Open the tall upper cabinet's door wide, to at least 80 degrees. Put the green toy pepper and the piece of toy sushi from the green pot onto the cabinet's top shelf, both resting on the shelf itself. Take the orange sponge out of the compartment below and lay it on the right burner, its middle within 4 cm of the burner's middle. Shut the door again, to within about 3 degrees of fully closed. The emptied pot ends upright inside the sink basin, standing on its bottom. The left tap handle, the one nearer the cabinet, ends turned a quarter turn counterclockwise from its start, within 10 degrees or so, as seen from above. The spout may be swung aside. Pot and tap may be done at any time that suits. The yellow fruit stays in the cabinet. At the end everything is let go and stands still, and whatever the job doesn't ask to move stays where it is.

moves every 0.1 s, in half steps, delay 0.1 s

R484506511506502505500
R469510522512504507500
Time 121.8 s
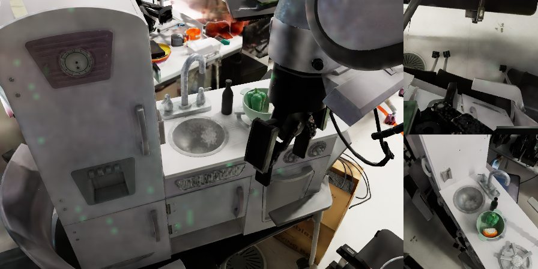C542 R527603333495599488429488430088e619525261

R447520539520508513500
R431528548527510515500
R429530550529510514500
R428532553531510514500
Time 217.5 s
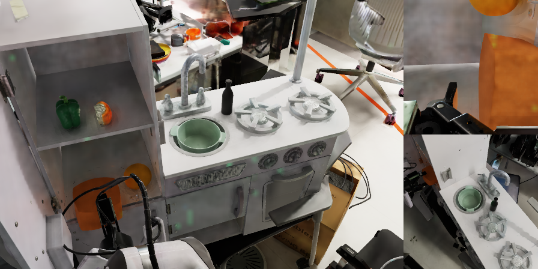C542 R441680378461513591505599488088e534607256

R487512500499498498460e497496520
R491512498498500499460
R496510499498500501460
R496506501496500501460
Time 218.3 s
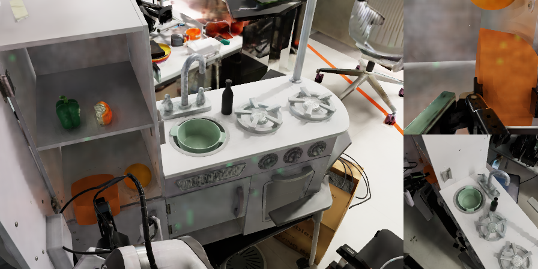C542 R439681378461514591506599488044e533607259

R501502498499500498460
hold
hold
hold
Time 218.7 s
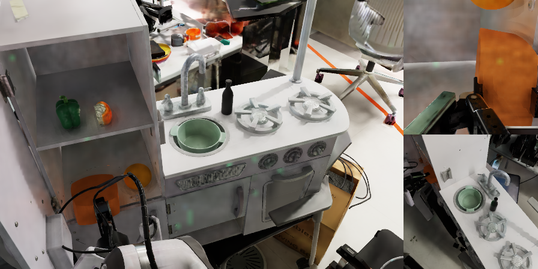C542 R438681378461514591506599487044e533606259

hold
R505494496
R506488492498500499490
R513472481493502498490
R523456472488502495490
R541440454479508492490
R558426443472512490490
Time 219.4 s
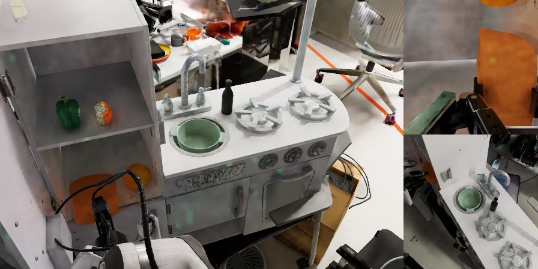C542 R438678377461516591507599485044e534602258

R574420434465518487490
R587420428459522487490e554310480
R584440433461522489490e557330494
R577456444466518491490
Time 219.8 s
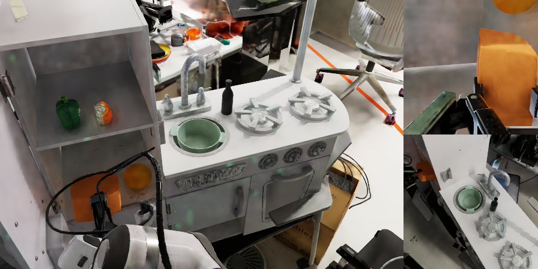C542 R443666369468529590510596473044e537585254

R564476462477514494490
R553494480486512496490
R542506494493510498490
R534510500498510499490
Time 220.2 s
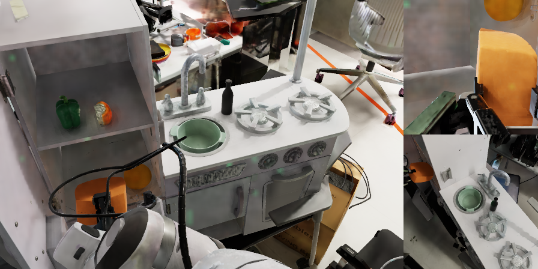C542 R448661363471540587513592462043e542570255

R528508504499510498490
R525504505500510500490
R518500505500506500490
R511498503
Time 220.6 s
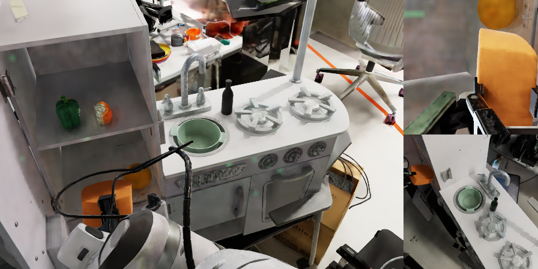C542 R451662363474541588512591461043e543569255

R507494502
R502492501
R501492502
R499494502
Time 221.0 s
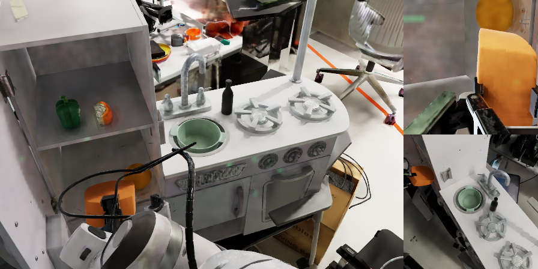C542 R452662363475541588512591461043e543569255

hold
hold
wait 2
R520494498498504501490
R541484498494508500490
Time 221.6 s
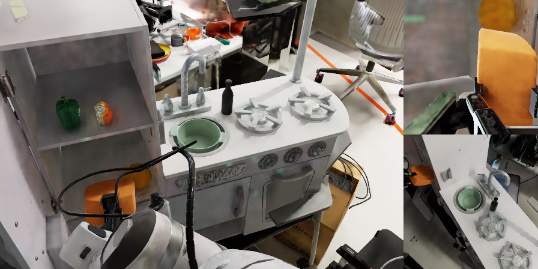C542 R452661363475541588512591461043e544568254

R565472495489514499490
R584460494487518498490
R595454490485520498490
R578462489487516500490
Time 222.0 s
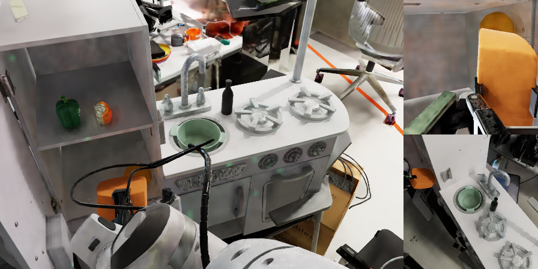C542 R460658364481543588509590458043e547563254

R581464486487516500490
R584464487487516500490
R593460491487518498490
R574466490489514499490
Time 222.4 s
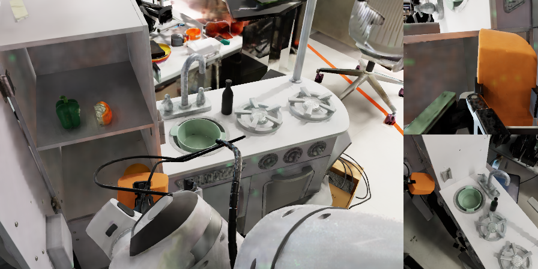C542 R472653363489548587506588452043e554553255

R575464499489516499490
R579464508492518500490
R588460515492520500490
R589462526494522500490
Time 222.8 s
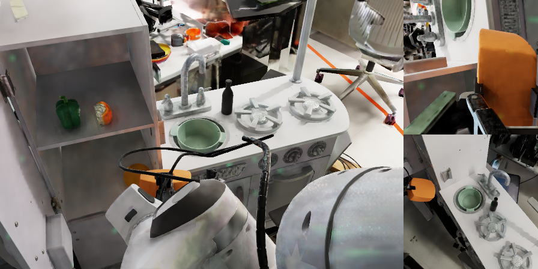C542 R483649364497552585503585448043e561546257

R587462534496522501490
R585464541498522501490
R559472530499516502490
R555474536501516502490e526480526
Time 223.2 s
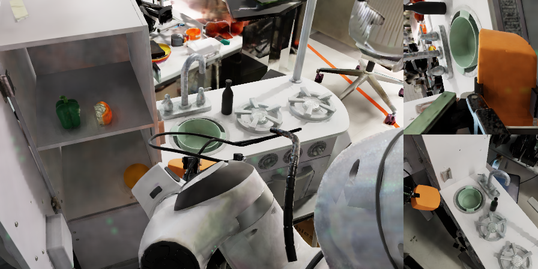C542 R497645369507553584498584446043e567541260

R555474544503518503490
R563470556505522503490
R549474552505518503490
R552472555505518503490
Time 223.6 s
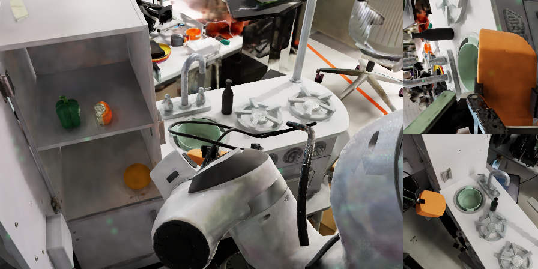C542 R506643375514553584495585448043e569539262

R555472559506520505490
R563470565507522504490
R548474555506518505490
R550474556507518504490
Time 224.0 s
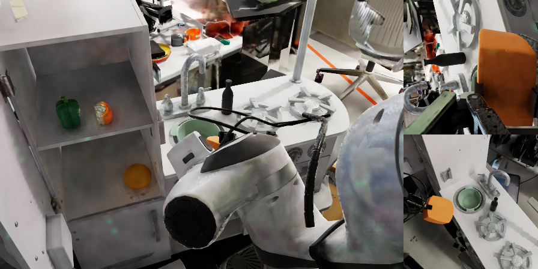C542 R516641382523551583491586450043e570538264

R553472559507520504490
R561470565509522502490e500500529
R546474557507518502490e500500527
R545472562507518504490
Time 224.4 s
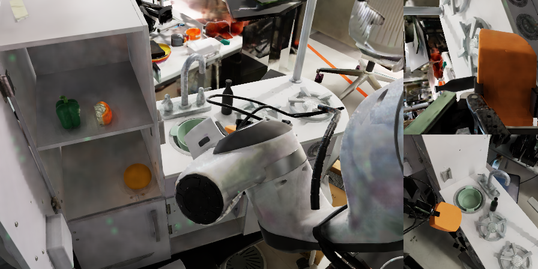C542 R525640389531549581487587452043e570538267

R544468564509520503490
R551464572511522503490
R535466563511518503490
R537468568511516501490
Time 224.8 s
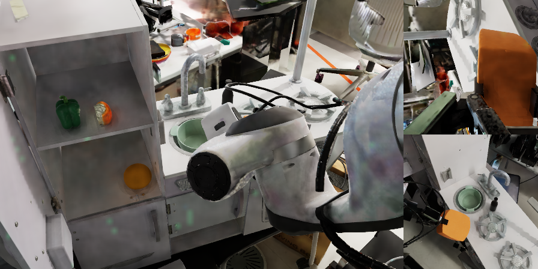C542 R535638396538549579482587455043e570538270

R541470573513514500490
R550470583512516498490
R536474573512512498490
R534478580512510498490
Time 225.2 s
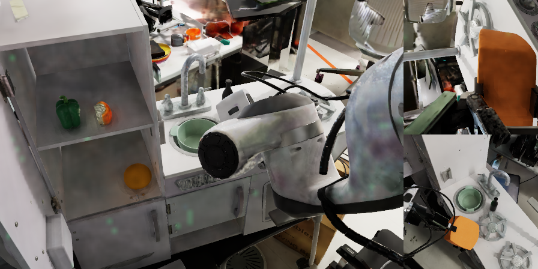C542 R544637403545547576478588458043e569539274

R533484584514506498490
R539488595514506498490
R525490582512502498490
R524494589512498498490e463536538
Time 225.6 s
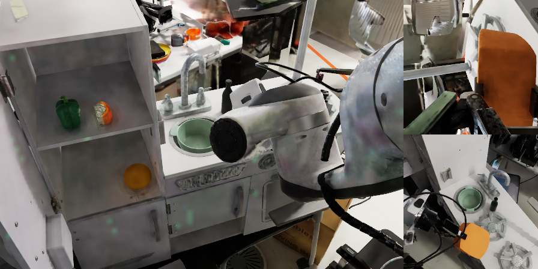C542 R553636411550545574477589461043e567541277

R524498593512496498490
R528502602514494498490
R519502590514494498490
R522504594514492498490
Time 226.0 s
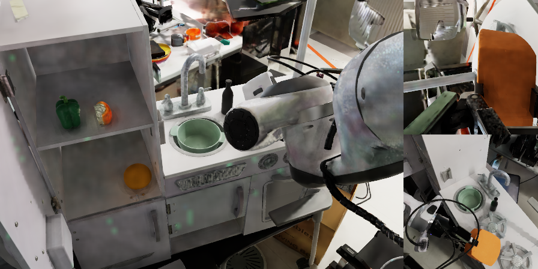C542 R560638419551543574478590462042e564544282

R522506596514492498490
R526510603516490497490
R519506590514492498490
R522510594514492498490
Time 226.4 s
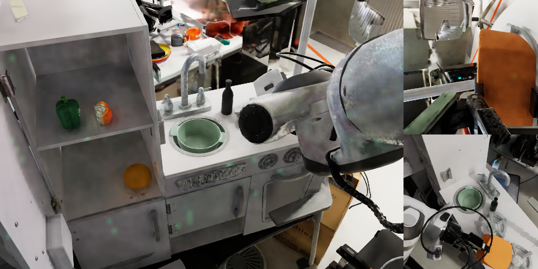C542 R567640429551541575480591464042e561549287

R522512596514492498490
R523514599514490498490
R515512585512490498490
R511516578510492499490
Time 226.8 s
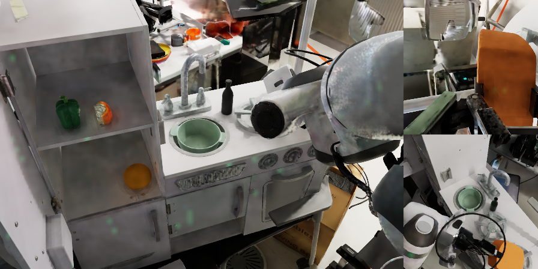C542 R574642438552538577481592467042e558554294

R504518570510492499490
R500520565510492499490
R494520556508490500490
R491524548507490502490
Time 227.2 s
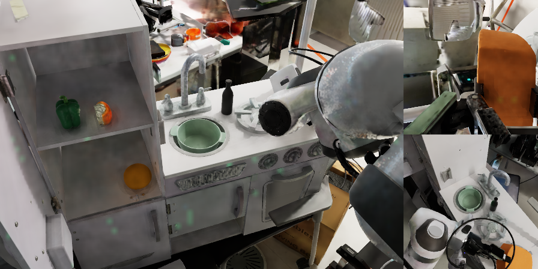C542 R578644444552536577482593469042e557559298

R488524543507492502490
R487524541507492502490
R487524539505492503490
R486522536505492503490e499526532
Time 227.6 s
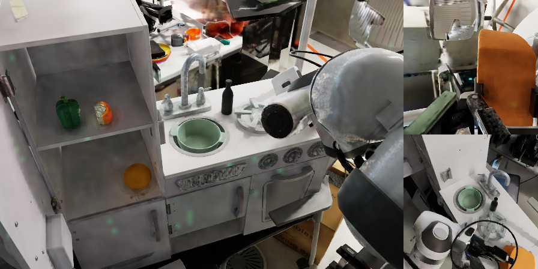C542 R580646446552535578482594470042e555562301

R486522536504492501490
R486524536505492503490
R487522535505494503490
R486518531503494503490
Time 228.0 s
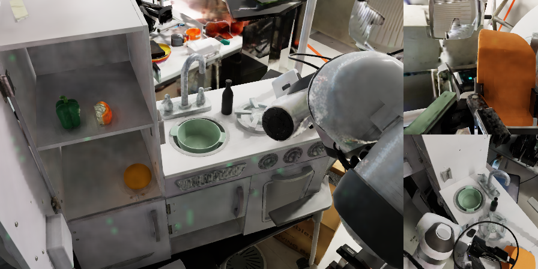C542 R580648447551535578483594470042e555564302

R484514530503494503490
R483512528503494503490
R483512526503494503490
R483512526502494501490
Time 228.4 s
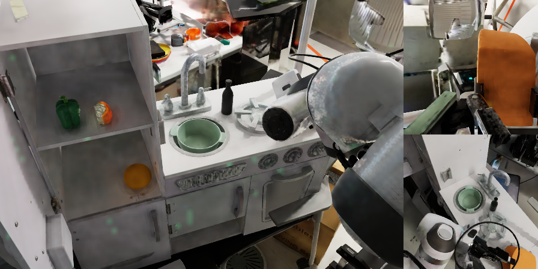C542 R580649448551535579483594470042e555565303

R485512521502494501490
R488510516
R492510509
R495506504
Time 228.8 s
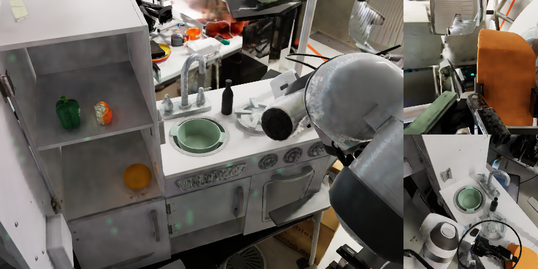C542 R579650451550534580483594471042e555566305

R496504499
R497504497
R499502496
R499502496
R499502496498500501522
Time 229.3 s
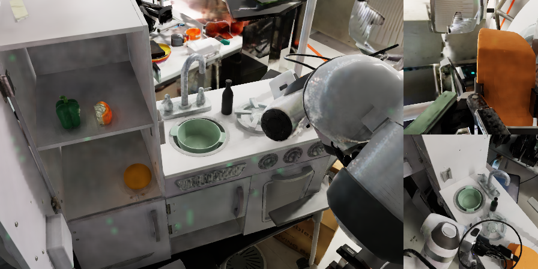C542 R578650452549533580483594471042e555567306

R499502496498500501522
R493502483498500501522
R493498475500500500515
R485490456501502498506
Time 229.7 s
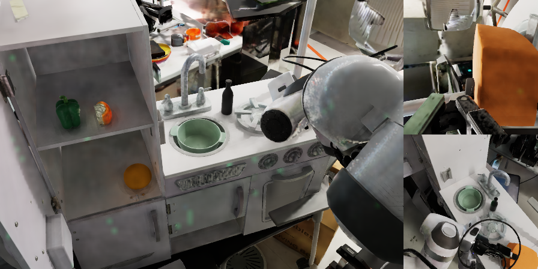C542 R577652451547535581482594470061e555567305

R475484438
R456470444500510500500
R446456451498516501500
R442424461489506505500
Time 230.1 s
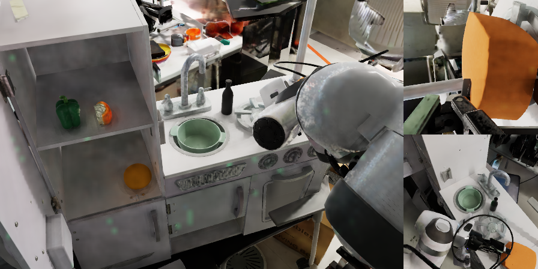C542 R570653447546536581482593469064e554566302

R442396465479492508500
R453392468470482511460
R463402461463478515460
R473440452453476518460
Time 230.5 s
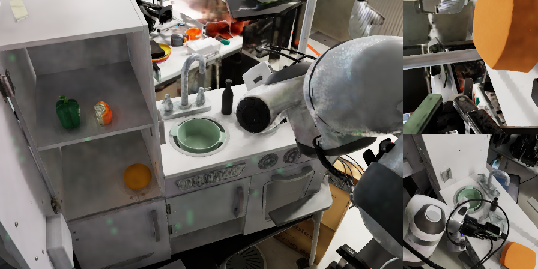C542 R557641445540542582482591462056e559557299

R477472444447478518460
R478492440444478517460
R475500438444476517469
R471504438446476516479
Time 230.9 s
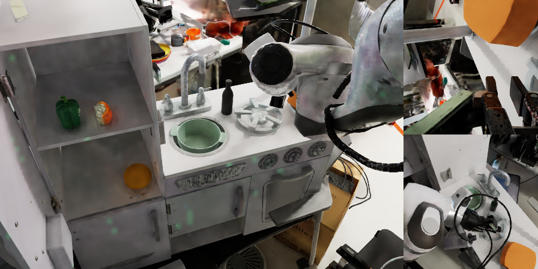C542 R551636441525563574480578441016e574545301

R471506438446474514489
R463510438451472510500
R456516436455470509500
R441520441466468506500
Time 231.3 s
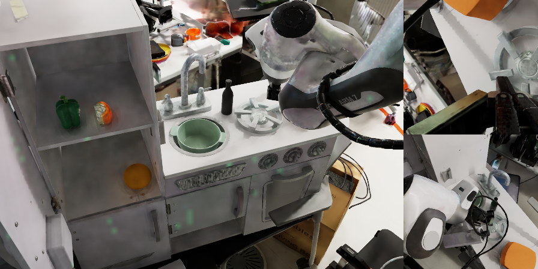C542 R543634437508579561484561423000e585540303

R428522446474466504500
R436524454482470501500
R432526462488470502500
R428526467492470502500
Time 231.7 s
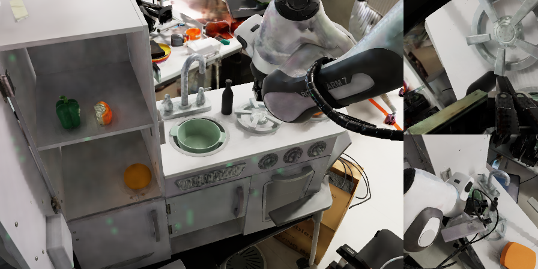C542 R532635432495584554495554416000e588539304

R419528472497468503500
R442530480496476501500
R439534483499476502500
R431536487499474502500
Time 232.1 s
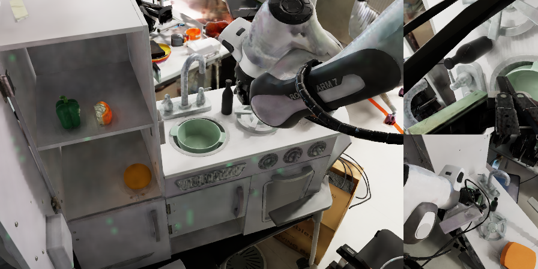C542 R520634429485583553506555417000e587540305

R416536485499470504500
R436536488499476502500
R434538495499474502500
R429538500501472502500
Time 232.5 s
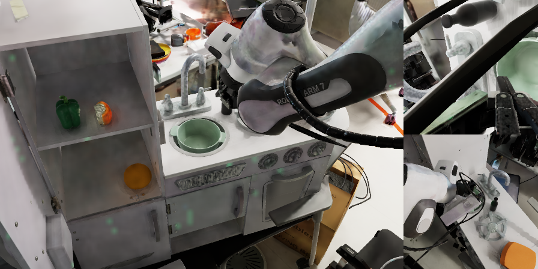C542 R509635427475581553515558420000e586542307

R418538504501468504500
R410542514502466506500
R407546524502464506500
R409548531502466506500
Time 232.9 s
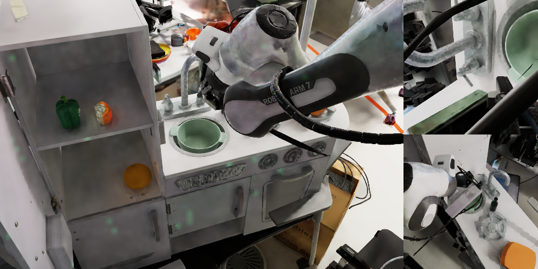C542 R497636428464578551525561425000e586546313

R413550543502466506500
R410552550502466506500
R410552554502464506500
R430552540499474504500
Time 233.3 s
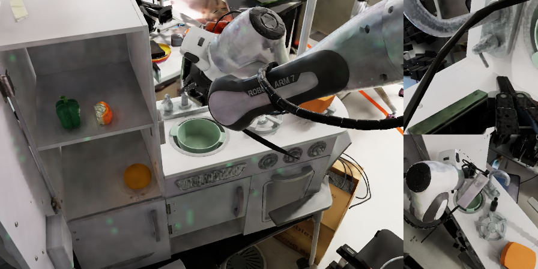C542 R485637434453574548535566433000e586555323

R431558541497476503500
R427562541496476499500
R423562536496476499500
R424568537493482498500
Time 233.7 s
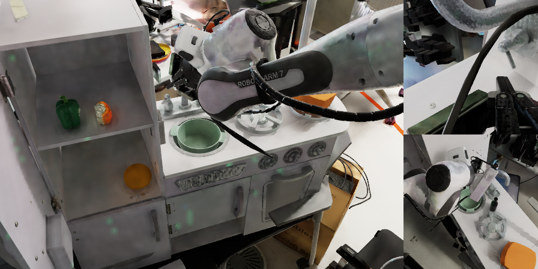C542 R477639442445570545539570440000e585567331

R431574535493486496500
R438576531492490494500
R446568516494492493500
R454570501494492493500
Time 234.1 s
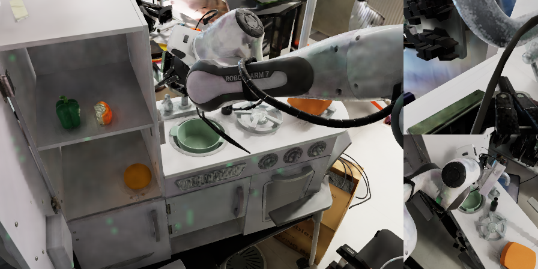C542 R471642450442569543540570441000e581580336

R462570491494492493500
R468572483493492492500
R471570479493492492500
R472566475493490490500
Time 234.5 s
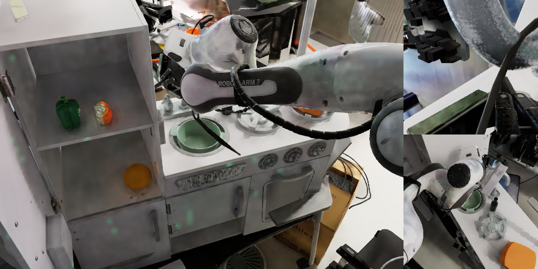C542 R468646453441568544539571441000e578588337

R475564472493490490500
R476562470493490490500
R478562467493490490500
R477560465493490490500
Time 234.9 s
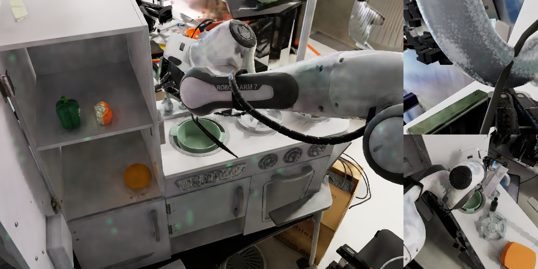C542 R468649454441568543539571441000e577591337

R477556465493492490500
R477550465493492492500
R477548465493492492500
R477546465493492492500
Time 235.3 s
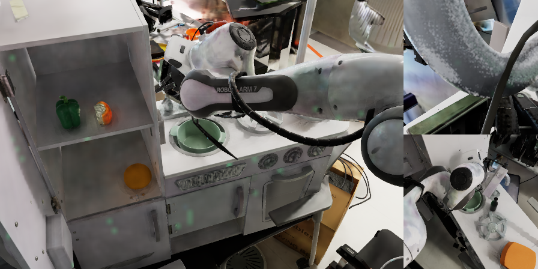C542 R468651454441569543539571441000e577592337

R477546465493492492500
R478540469493492492500
R486526481496494493500
R496512493
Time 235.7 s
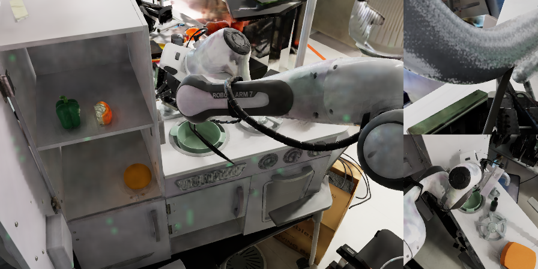C542 R465655450442571540543568441000e575594337

R503502503
R508498506
R506498505
hold
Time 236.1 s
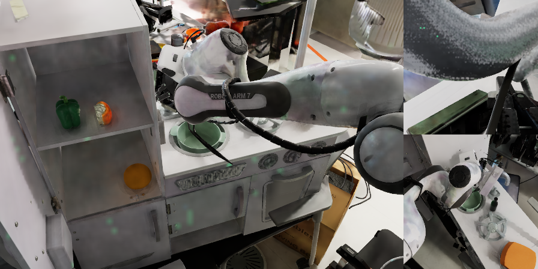C542 R465656450443572539545567441000e575595336

hold
hold
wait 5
R509502489
R518504482
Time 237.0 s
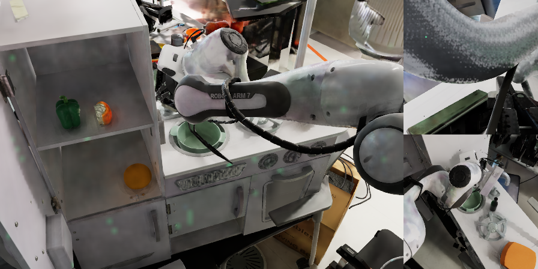C542 R465656450443572539545567441000e575594336

R527504473
R537502464
R546500457
R547498455
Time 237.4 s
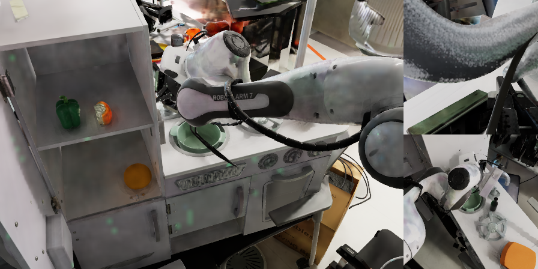C542 R467656449442571540544568441000e576592337

R541498456
R536496458
R530490462
R526486467
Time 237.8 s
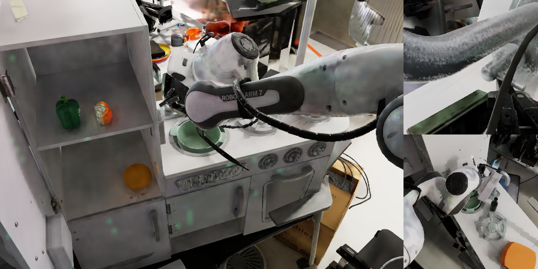C542 R471657447443573539545567441000e580585337

R527482471
R526480476
R523480479
R519482480
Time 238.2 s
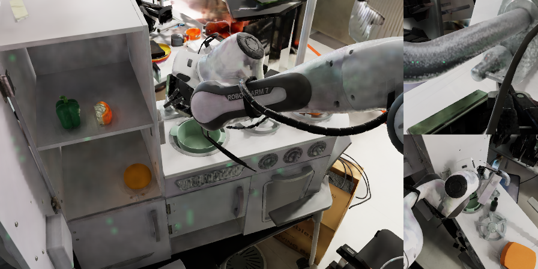C542 R475657446444573539546566441000e583582337

R513482480
R508484479
R504484480
R503484480
